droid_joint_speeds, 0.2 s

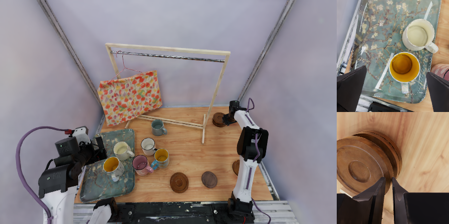R joints -12 133 111 -42 10 65, 536 -410 60, 40 -25 -88, -91 -25 -34, 12. L joints 14 50 69 -60 -2 -1, 213 364 281, 72 21 -66, 28 -96 0, 90. Camera -55 1 873, 66 1 -75, -1 -100 -3

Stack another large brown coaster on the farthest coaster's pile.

[0.00, -0.01, -0.01, 0.00, 0.00, 0.00, 1.00, 0.00, 0.00, 0.00, 0.00, 0.00, 0.00, 0.00]
